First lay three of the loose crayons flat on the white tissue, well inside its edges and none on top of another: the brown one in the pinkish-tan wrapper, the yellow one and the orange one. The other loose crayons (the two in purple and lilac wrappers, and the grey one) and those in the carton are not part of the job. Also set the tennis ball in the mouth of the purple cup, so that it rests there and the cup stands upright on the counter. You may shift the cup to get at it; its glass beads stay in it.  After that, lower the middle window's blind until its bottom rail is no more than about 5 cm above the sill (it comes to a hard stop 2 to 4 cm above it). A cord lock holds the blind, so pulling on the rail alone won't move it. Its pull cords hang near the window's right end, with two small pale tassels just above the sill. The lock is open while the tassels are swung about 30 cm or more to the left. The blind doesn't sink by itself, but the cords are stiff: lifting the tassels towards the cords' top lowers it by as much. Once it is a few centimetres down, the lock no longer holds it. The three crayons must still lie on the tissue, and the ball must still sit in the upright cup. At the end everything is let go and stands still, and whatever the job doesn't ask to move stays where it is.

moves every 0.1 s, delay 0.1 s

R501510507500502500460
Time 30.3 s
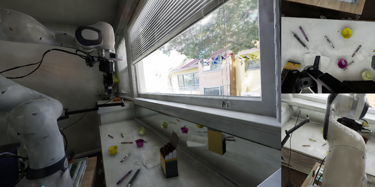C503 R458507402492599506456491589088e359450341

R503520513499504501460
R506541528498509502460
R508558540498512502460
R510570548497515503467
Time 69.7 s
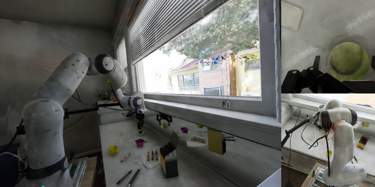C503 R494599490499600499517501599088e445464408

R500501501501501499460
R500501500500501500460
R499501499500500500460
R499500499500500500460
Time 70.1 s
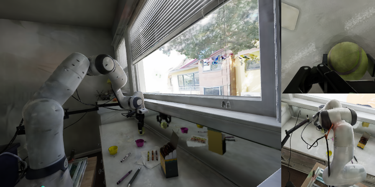C503 R494599491500600500518500598064e445465408

R499500499500500500460
R499500499500500500460
R499500499500500500460
hold
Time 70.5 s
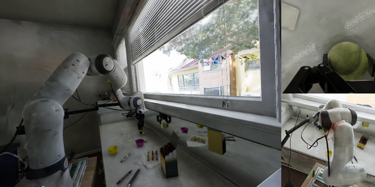C503 R494599491500600500518500598064e445464408

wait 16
R499489498500496500490
R499478497500493500490
R498463481500485500490
R499449465500479501490
R497453441500474501490
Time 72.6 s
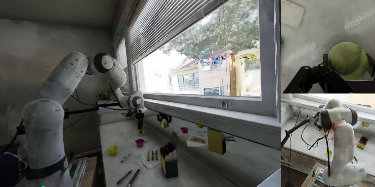C503 R494596489501600500511500599064e443462406

R496462422500471501490
R494476410500470501490
R492487408501469501490
R491492418502472501490
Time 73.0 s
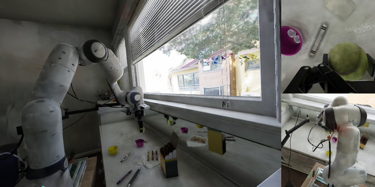C503 R494588468500600498484502599064e440451394

R492493429502474500490
R494492450503480500490
R496490468503485500490
R498489486503490500490
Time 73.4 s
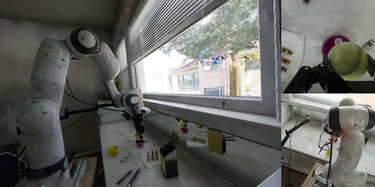C503 R492590447499600497464503593064e436445385

R501488498504494500490
R503488505504496499490
R505489507503497499490
R506490506503498500490
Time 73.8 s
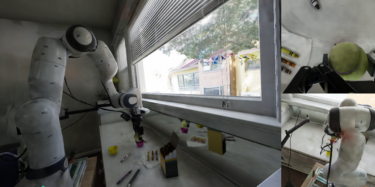C503 R490589442499600497458502591064e434443382

R507490506503498500490
R507491505
R506493504
R504496504
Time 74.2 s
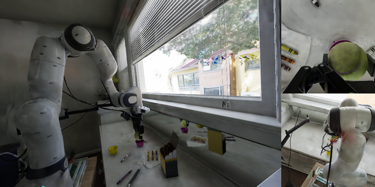C503 R491587443499600500457500590064e433442381

R501499503
R500501502
R500502501
R500502500
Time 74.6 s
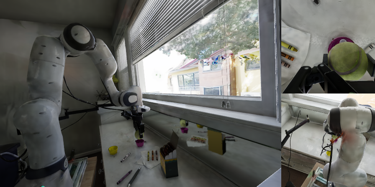C503 R491586444500600501456499590064e433442381

R500502500
R500502500
R500502500
R500502500
R500502500
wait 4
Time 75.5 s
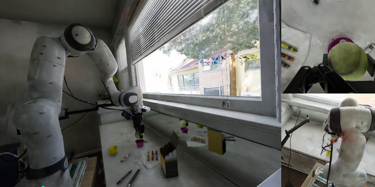C503 R491587444499600500456499590064e433442381

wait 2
R500506499
R500513499
R500517499
R501518500
R503515501
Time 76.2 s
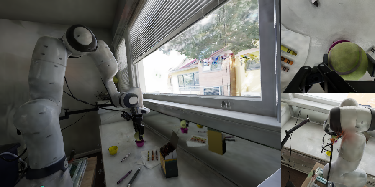C503 R491590443498600499456499590064e435443382

R504511502
R504506502501500497490
R504503502501500497490
R504501502501499497490
